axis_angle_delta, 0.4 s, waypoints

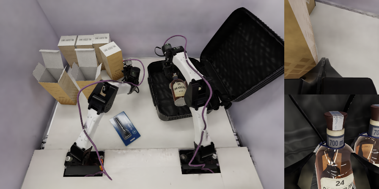R 497 -218 115, 38 -27 -89, 9 -94 33, 59. L 585 112 42, 90 39 -21, 40 -92 1, 0. Camera -108 10 852, 52 -2 -85, -1 -100 1

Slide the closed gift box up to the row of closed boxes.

right position: 0.0 0.0 0.0; rotation: 0.31 -0.94 -0.11 0.1; gripper: 6.0
left position: -0.1 3.3 0.9; rotation: 0.20 -0.13 0.97 4.5
